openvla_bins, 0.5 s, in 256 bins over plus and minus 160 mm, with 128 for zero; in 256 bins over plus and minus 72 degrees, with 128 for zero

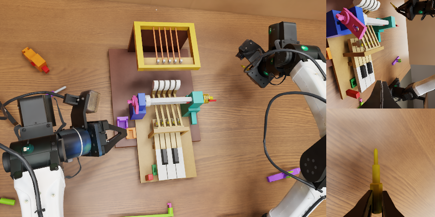R 293 -114 913, -5 2 100, 69 -72 5, 13. L -96 53 642, 70 -13 70, 69 -10 -71, 0. Camera 860, 23 -28 -93

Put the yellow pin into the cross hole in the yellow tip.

75 145 72 126 151 71 0 122 117 146 162 115 179 0
